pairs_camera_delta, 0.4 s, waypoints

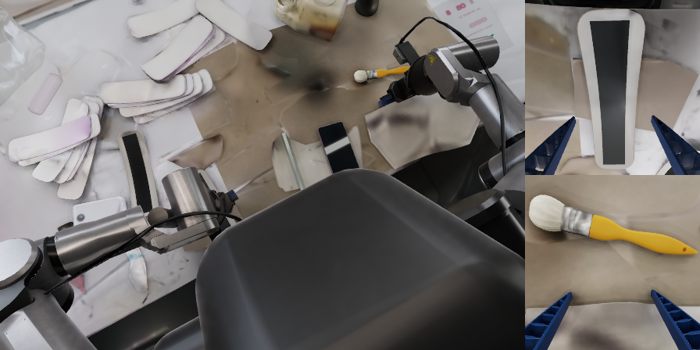R 386 -225 943, -6 2 100, 91 -41 6, 101. L -129 97 849, 1 17 98, -86 50 -8, 93. Camera 905, 0 -17 -99

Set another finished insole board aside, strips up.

R: position x=+0 y=+3 z=-1 rotation rx=-0.2 ry=+0.0 rz=+0.1 grip=+1 | L: position x=-3 y=-3 z=+11 rotation rx=+0.4 ry=-0.5 rz=+0.3 grip=+1
